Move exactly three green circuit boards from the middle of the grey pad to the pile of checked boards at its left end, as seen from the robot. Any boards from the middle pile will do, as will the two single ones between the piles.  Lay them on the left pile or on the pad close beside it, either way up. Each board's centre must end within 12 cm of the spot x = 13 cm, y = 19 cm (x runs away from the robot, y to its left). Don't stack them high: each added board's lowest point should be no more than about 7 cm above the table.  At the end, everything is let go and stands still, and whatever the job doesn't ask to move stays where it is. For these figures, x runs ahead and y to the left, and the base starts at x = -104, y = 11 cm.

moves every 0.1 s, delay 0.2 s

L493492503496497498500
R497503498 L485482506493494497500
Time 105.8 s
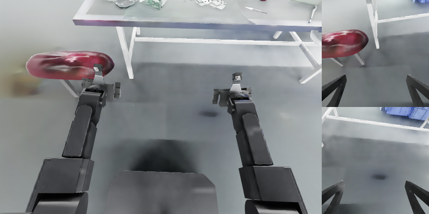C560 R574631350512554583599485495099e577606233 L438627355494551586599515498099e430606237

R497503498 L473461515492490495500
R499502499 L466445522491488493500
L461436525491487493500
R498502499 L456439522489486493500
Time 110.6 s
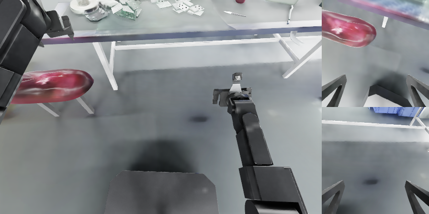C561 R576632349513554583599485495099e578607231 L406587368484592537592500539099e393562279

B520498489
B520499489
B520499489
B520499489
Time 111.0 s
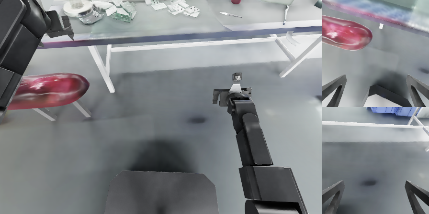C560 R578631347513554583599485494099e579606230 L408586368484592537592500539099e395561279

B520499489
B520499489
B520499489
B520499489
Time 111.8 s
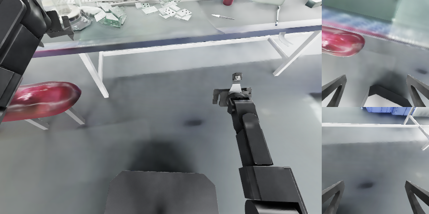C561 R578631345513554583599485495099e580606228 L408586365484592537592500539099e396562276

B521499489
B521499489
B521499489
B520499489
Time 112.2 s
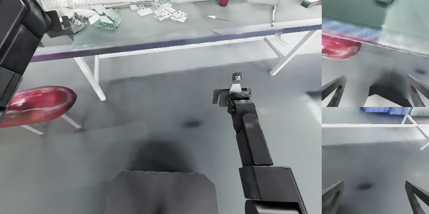C560 R580633346513554583599485494099e581608229 L410588367485592537592500538099e397563279

B520499489
B520499489
B520499489
B520499489
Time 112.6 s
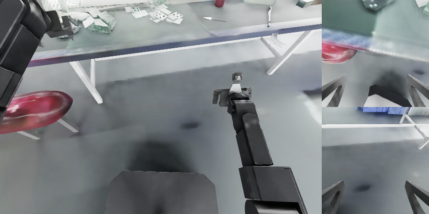C559 R579631349513554583599485495099e581606232 L409586369484592537592500539099e396561280

B520499489
B520499489
B520499489
B520499489
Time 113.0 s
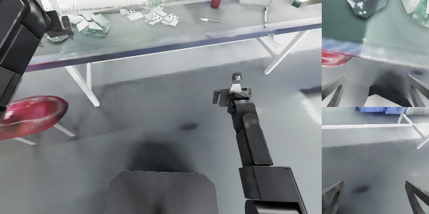C560 R579629349512554583599485495099e581604232 L409584368484592536592500539099e396560280

B521499489
B521499489
B521498489
B520498489
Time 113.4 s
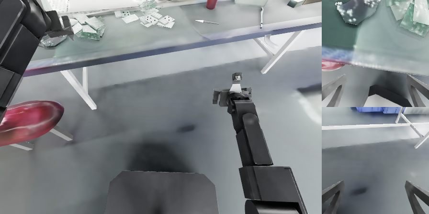C560 R576634343513554583599485494099e577609226 L406588364484592537592500539099e393564275

B520498489
B520499489
B520499489
B520499489
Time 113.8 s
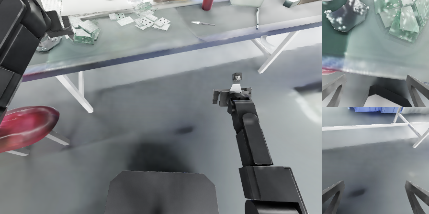C561 R578633350512554583599485495099e580608232 L408588369484592536592500540099e395563280

B520499489
B520499489
B521499489
B521499489
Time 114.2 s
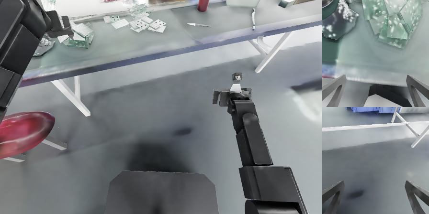C560 R580631348513554583599485495099e582606231 L410586368484592537592500539099e397561279

B521499489
B521499489
B520499489
B520499489
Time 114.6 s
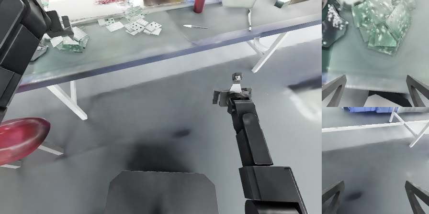C560 R578632348513554583599485494099e580607231 L409586368484592537592500539099e396562280

B520499489
B520499489
B520499489
B520499489
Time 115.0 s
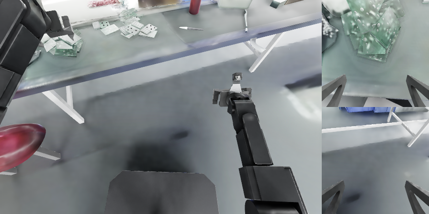C560 R582633349511554583599485496099e586608232 L412587367484592536591500541099e401563278

B520499489
B520499489
B521499489
B521499489
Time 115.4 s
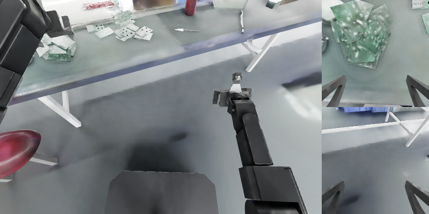C560 R578631351512554583599485495099e581606233 L408586369484592536592500540099e396561281

B521499489
B521499489
B520499489
B520499489
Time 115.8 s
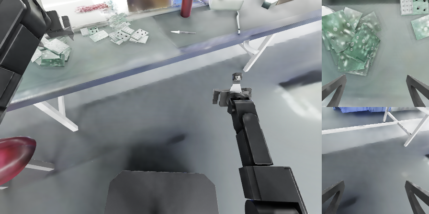C560 R582630350512554583599485495099e584605233 L412585369484592536592500540099e400560280

B520499489
B520499489
B520499489
B520499489
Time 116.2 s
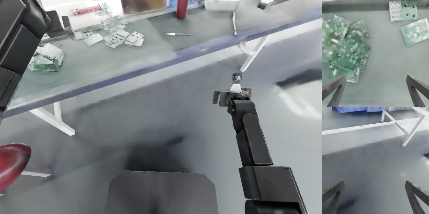C560 R577631349512554583599485496099e580606232 L407586367484592536592500540099e395561279

B520499490
B521499489
B521499489
B521499489
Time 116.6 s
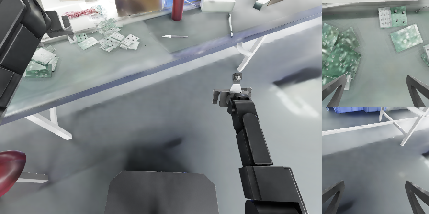C560 R578631347513554583599485495099e580606229 L408586366484592537592500539099e396561277

B521499489
B520499489
B520499489
B520499489
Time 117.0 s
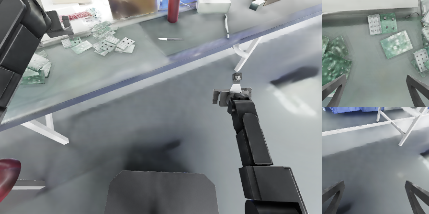C561 R578632348513554583599485495099e580607230 L408587367484592537592500539099e396563279

B520499489
B520499489
B520499489
B520499489
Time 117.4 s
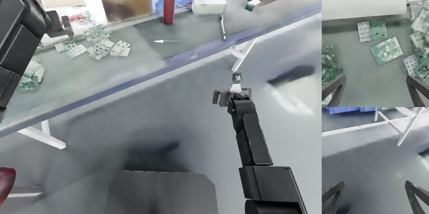C560 R578632349512554583599485496099e581607231 L408587367484592536592500540099e396563278

B521499489
B516500492
B511500496
B506500498
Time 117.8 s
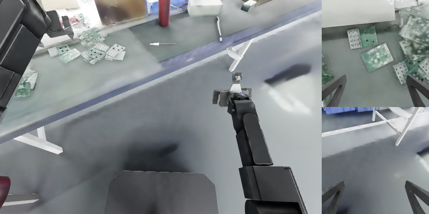C560 R579631349514554583599485494099e579606231 L409586370485592537592500538099e396561282

hold
hold
hold
L498500502499494499500
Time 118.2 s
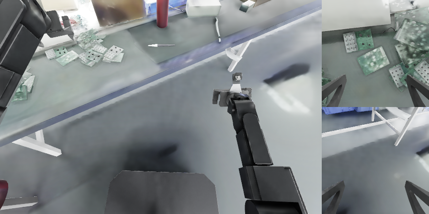C560 R579634352513554583599485494099e580609235 L409589372484592537592500539099e396564284

L496500503499488499500
L494502508498482499500
L494498513499478499500
L494504513498480499500
L496513510497483499500e514486522
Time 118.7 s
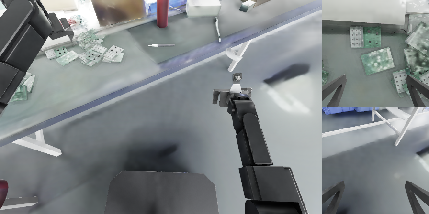C560 R579634352513554583599485494099e580609235 L407592371480593531584500554099e397562286

L497525507498487500500e512495515
L495527506499492501500
L500526503499496499500
L503525501
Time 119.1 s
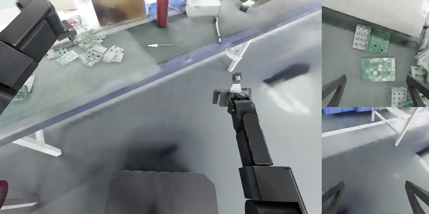C560 R579634352513554583599485494099e580609235 L404599375474594523567500574099e402558294

L502518499
L501508498e500499500
Le498495501
L499496502
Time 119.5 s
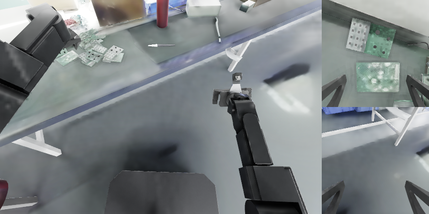C560 R579634352513554583599485494099e580609235 L405607375474594522566500576099e405562294

L497495502
L497494502
L497494502
L497495502
L499496502
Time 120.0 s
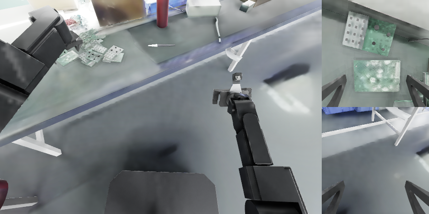C560 R579634352513554583599485494099e580609235 L405608375475594521566501575099e405561294

hold
hold
hold
hold
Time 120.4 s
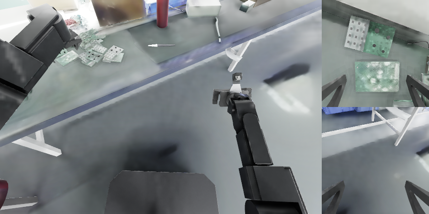C560 R579634352513554583599485494099e580609235 L405607375474594522565501576099e405561295

L500506502
L499512503
L500514501
L505514499
L507513499
L507513499
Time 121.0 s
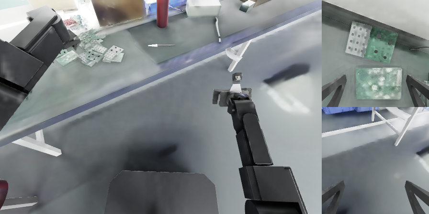C560 R579634352513554583599485494099e580609235 L402608377473593523565501576099e405561295

L506512497499500499469
L506512496499500499469e500502499
L506511496499500499482e500502499
L506510496498502499500
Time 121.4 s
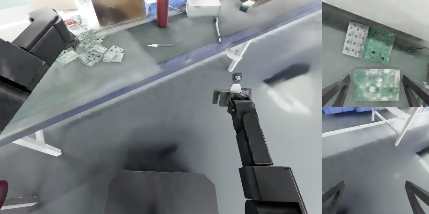C560 R579634352513554583599485494099e580609235 L403609378473593524565499576077e406561295

L507510497
L507510497
L507510496
L506501494
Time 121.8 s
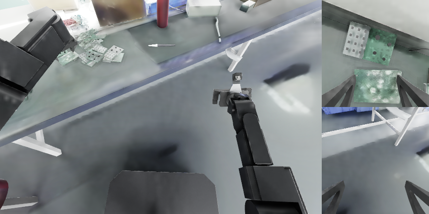C560 R579634352513554583599485494099e580609235 L402609377473593524565499576067e405561295

L505492491
L500478486
L494463484
L485455482503500504500e467467487
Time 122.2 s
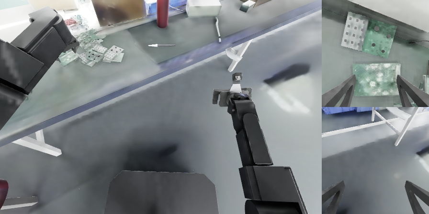C560 R579634352513554583599485494099e580609235 L406608375476595521565499576067e404560294

L485456481504500504500e467463486
L487460486504502504500
L492470491504502502500
L495482496503500502500
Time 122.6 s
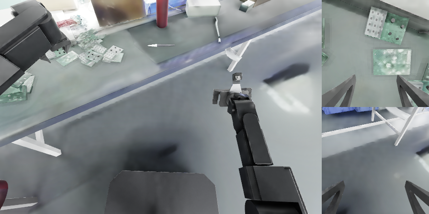C560 R579634352513554583599485494099e580609235 L404599365475595519564502576067e395553290

L495487501503500502500e494488499
L493488503503500501500
L491484503503499502500
L489483504503499502500
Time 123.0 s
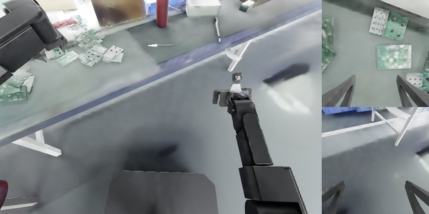C560 R579634352513554583599485494099e580609235 L405597362476595520566501575067e392550288

L491484505503499502500
L493490502
L497496500
hold
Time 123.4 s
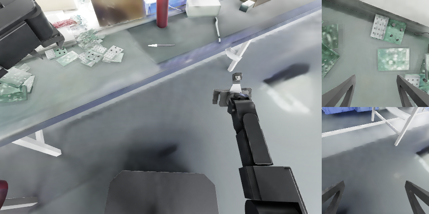C560 R579634352513554583599485494099e580609235 L403594363474594521565501576067e391548288

hold
hold
hold
hold
hold
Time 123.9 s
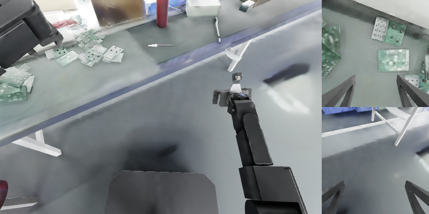C560 R579634352513554583599485494099e580609235 L402593363474594522565500576067e391547288

L504504512500500500532
L507508525500499500532
L512519532499498498519
L515528531499498497500
L508534517499497498500e522513515
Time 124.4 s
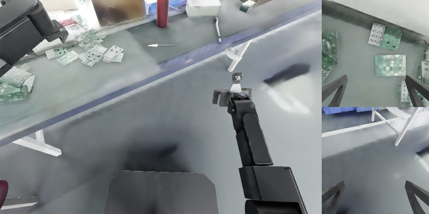C560 R579634352513554583599485494099e580609235 L402594369472593523566501576097e394548291

L502537504498497498500e513515505
L496531497
L500530495498498499500
L506528495497499499500
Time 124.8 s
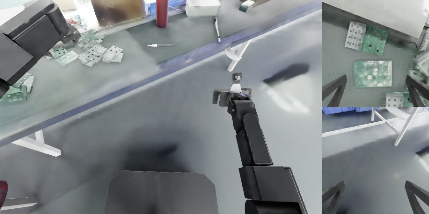C560 R579634352513554583599485494099e580609235 L405602377473593524565499576098e402552297

L506521496
L505514497
L504513496
L504512496
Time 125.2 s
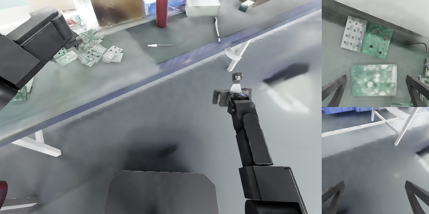C560 R579634352513554583599485494099e580609235 L405608376472593523564500577098e403555297

L504512496
L505512496
L505512496
L504509497
L502504499
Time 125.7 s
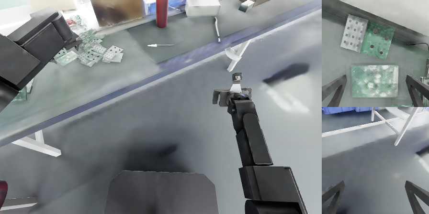C560 R579634352513554583599485494099e580609235 L405608376472593523563500577098e404555296

hold
hold
hold
hold
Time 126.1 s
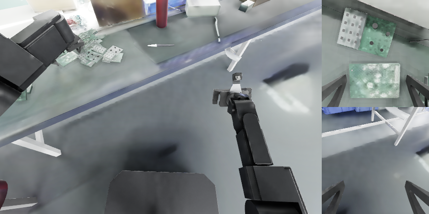C560 R579634352513554583599485494099e580609235 L406611375473594522563500577098e404557296

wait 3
L500501500500500500495
L500502500500500500495
L500502499500500500471
L500501500500500500475
L499501499500500500487
L499501499500500500491
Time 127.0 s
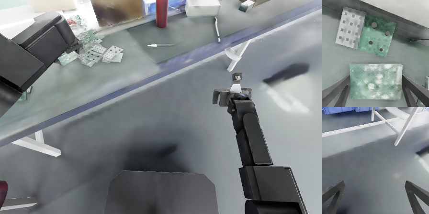C560 R579634352513554583599485494099e580609235 L406611376473594522564500577079e404557296

L499501499500500500491
L499501499500500500491
L499492496
L499484493
L496470489
L492457488
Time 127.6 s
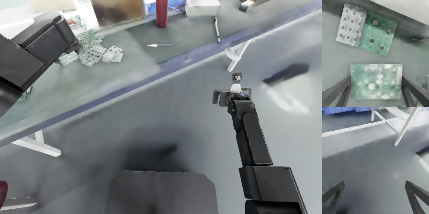C560 R579634352513554583599485494099e580609235 L407611374475595521563500578077e403556296

L490453486503502503490
L492452486505502502490
L495466486504502502490
L496476488503502502490e484477491
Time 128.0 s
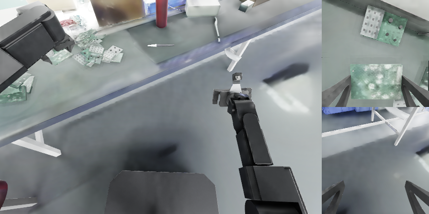C560 R579634352513554583599485494099e580609235 L404601366475595518562501578077e396550292

L500483496502502501490e491481497
L497483502503502503490
L498487505
L498490503
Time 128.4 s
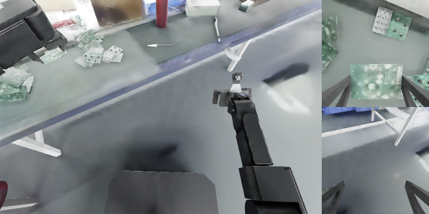C560 R579634352513554583599485494099e580609235 L404596361475595519563501578077e391545289

L497491503
L497490503
L497491503
L498494502
L499498500
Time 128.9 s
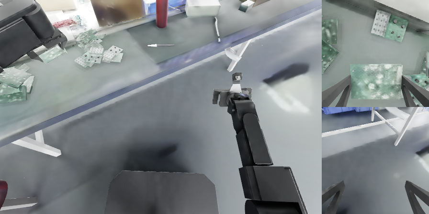C560 R579634352513554583599485494099e580609235 L404595362474594520564501577077e391544289

hold
hold
hold
hold
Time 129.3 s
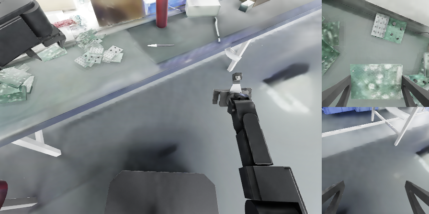C560 R579634352513554583599485494099e580609235 L403593362474594521564500577077e390543289

hold
L498500489500504500490
L496500477500509500490
L492502457499516500490
L492507442498520499490
L490506434498522499490
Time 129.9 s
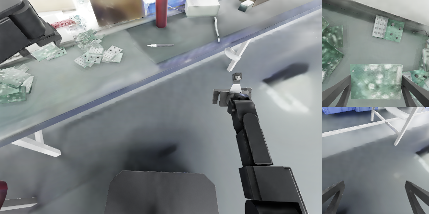C560 R579634352513554583599485494099e580609235 L402591358475593526570500571077e385542282

L489501434499523499490e467477425
L482500436500520499490e473462425
L472499438500517501490
L463501444499512502490
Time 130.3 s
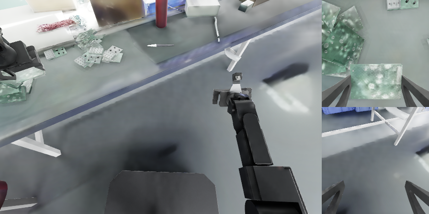C560 R579634352513554583599485494099e580609235 L396593335486594531589499546077e371535257

L457502448498509502490
L461509461498506503490
L463519466495502504490
L483536481496501500490
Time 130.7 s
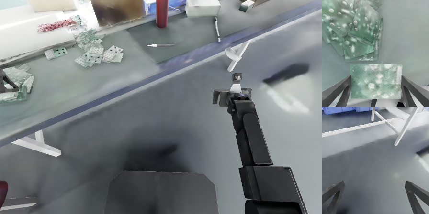C560 R579634352513554583599485494099e580609235 L383592316493593536596497527077e366510237

L491543486496499500490
L497538495
L502535494497499498490
L500525495
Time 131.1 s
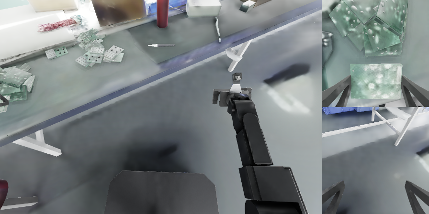C560 R579634352513554583599485494099e580609235 L375599311490593535597501525077e368503238

L499518495
L499517495
L500518495
L500516495498499499523
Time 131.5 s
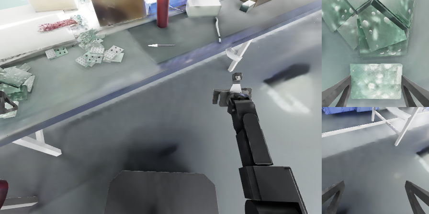C560 R579634352513554583599485494099e580609235 L376607310491593535597500525077e367510239

L501512494498499499523
L500508494498499499517
L500508494
L499508494
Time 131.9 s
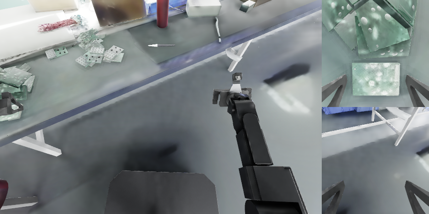C560 R579634352513554583599485494099e580609235 L376609311491593535597500525097e366511240

L499508494
L500506497
L501505498
L502503499
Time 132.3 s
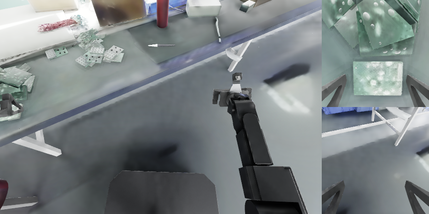C560 R579634352513554583599485494099e580609235 L375610310491594534597501525098e366511240

L501502499
hold
hold
hold
